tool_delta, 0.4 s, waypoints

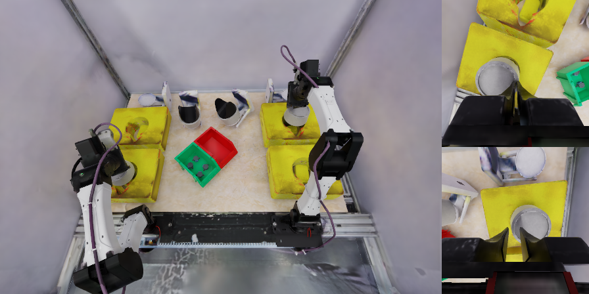R 298 668 593, 3 81 58, 100 1 -7, 26. L -406 677 314, -22 74 64, 94 -2 35, 3. Camera 857, -3 87 49, 100 3 0

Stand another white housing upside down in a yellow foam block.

R527390446505513485520 L499496501503499500497
